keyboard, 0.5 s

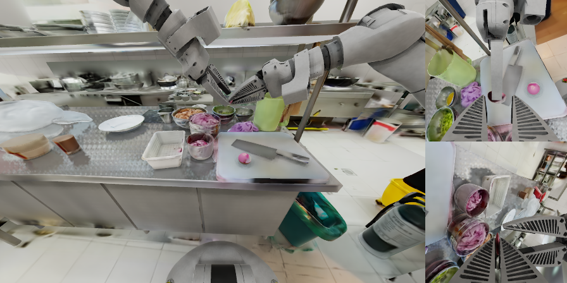R 69 111 443, -81 45 37, -56 -78 -28, 6. L 44 98 438, 62 75 24, -17 43 -89, 49. Base. Camera 1209, -1 54 84, 100 2 0

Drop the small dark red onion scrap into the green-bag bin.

R> d46 r35 s21 x4 L> a37 r44 s14 z11
